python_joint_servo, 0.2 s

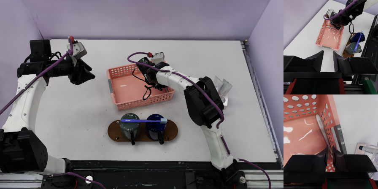R joints 35 130 101 -42 39 28, 444 -106 43, 58 -36 -73, -11 -92 37, 16. L joints 5 82 77 -42 57 42, 351 204 265, 43 -80 -41, -88 -47 0, 34. Camera -167 0 952, 52 1 -86, 0 -100 -1
right.servo_j([0.606, 2.273, 1.765, -0.731, 0.687, 0.482])
right.gripper.move(0.016)
left.servo_j([0.080, 1.438, 1.345, -0.738, 0.990, 0.740])
left.gripper.move(0.034)

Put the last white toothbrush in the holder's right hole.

right.servo_j([0.605, 2.308, 1.748, -0.690, 0.685, 0.499])
